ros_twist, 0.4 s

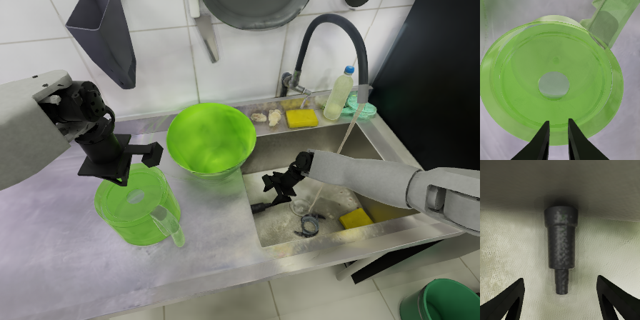R 586 -164 -154, -7 57 -82, 99 12 0, 62. L 506 238 210, -2 2 -100, -98 20 2, 16. Base. Head -12 52. Camera 172 47 652, 60 -13 -79, -20 -98 1

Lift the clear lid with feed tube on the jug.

right_twist: {linear: {x: 0.000, y: 0.000, z: 0.000}, angular: {x: 0.00, y: 0.00, z: 0.00}}
right_gripper: {position: 0.064}
left_twist: {linear: {x: -0.013, y: -0.003, z: -0.058}, angular: {x: -0.03, y: 0.07, z: 0.02}}
left_gripper: {position: 0.016}
cmd_vel: {linear: {x: 0.000, y: 0.000}, angular: {z: 0.000}}
head: {pan: 0.00, tilt: 0.00}
